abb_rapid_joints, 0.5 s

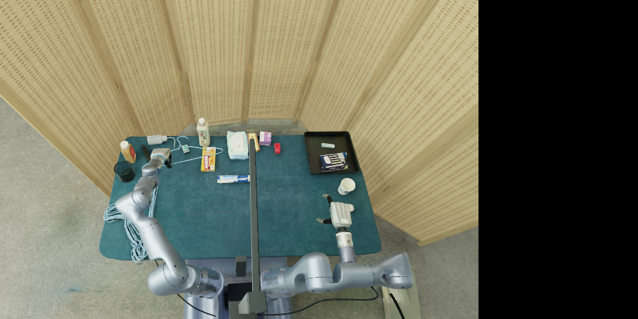R joints 1 -62 3 -107 -85 86 -11, 314 -368 218, 47 60 -65, 88 -27 39, 94, tips -15 71 149, -13 156 149, -25 78 87, -35 84 69, -49 88 54. L joints -69 -70 3 -52 -56 -1 87, 565 358 154, -4 -26 -96, 97 23 -10, 4, tips -13 89 119, 0 100 153, 12 71 98, 28 78 86, 43 81 74. Camera -102 38 1413, 49 -2 -87, 0 -100 2
T_ROB_R: MoveAbsJ [0.9,-62.3,3.4,-107.2,-85.4,86.1,-11.1], vmax, fine, tool0;
T_ROB_R: g_MoveTo 94.0;
T_ROB_R: Set_thumb [-14.9,71.4,149.1];
T_ROB_R: Set_index [-13.3,156.1,149.2];
T_ROB_R: Set_middle [-25.2,78.4,86.6];
T_ROB_R: Set_ring [-35.3,83.7,68.7];
T_ROB_R: Set_little [-48.7,87.9,54.3];
T_ROB_L: MoveAbsJ [-68.8,-69.6,2.7,-52.3,-56.1,-1.3,86.9], vmax, fine, tool0;
T_ROB_L: g_MoveTo 4.0;
T_ROB_L: Set_thumb [-12.9,89.0,119.5];
T_ROB_L: Set_index [0.4,99.6,153.5];
T_ROB_L: Set_middle [12.4,70.6,98.4];
T_ROB_L: Set_ring [28.3,77.9,85.8];
T_ROB_L: Set_little [42.7,81.3,74.0];

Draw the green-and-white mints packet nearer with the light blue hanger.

T_ROB_L: MoveAbsJ [-67.3,-72.6,0.9,-49.6,-55.1,-1.1,87.7], vmax, fine, tool0;
T_ROB_L: g_MoveTo 0.0;
T_ROB_L: Set_thumb [-12.9,88.9,119.8];
T_ROB_L: Set_index [0.3,99.7,153.5];
